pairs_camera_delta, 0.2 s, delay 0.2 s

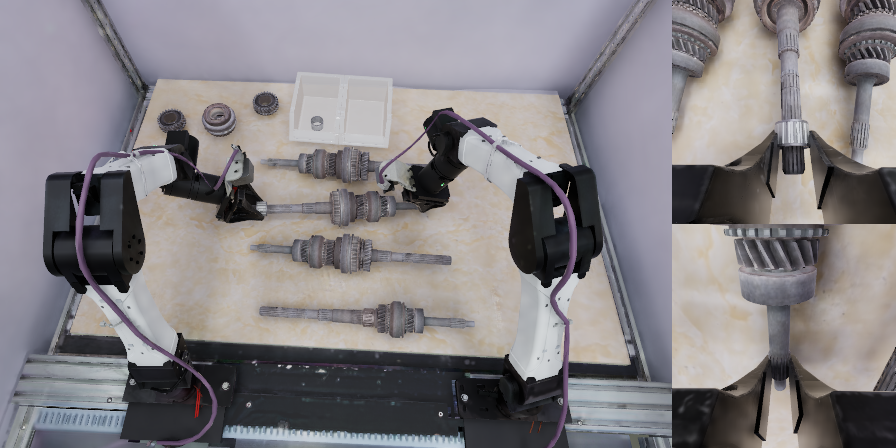R 192 -43 939, -37 44 82, -8 -89 44, 17. L -165 -34 890, 89 17 43, 8 87 -49, 31. Camera 840, 0 -46 -89

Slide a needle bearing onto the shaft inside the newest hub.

R: position x=-1 y=-1 z=-2 rotation rx=+0.0 ry=+0.0 rz=+0.5 grip=-17 | L: position x=+63 y=-6 z=+9 rotation rx=+1.5 ry=-2.8 rz=-2.7 grip=-11
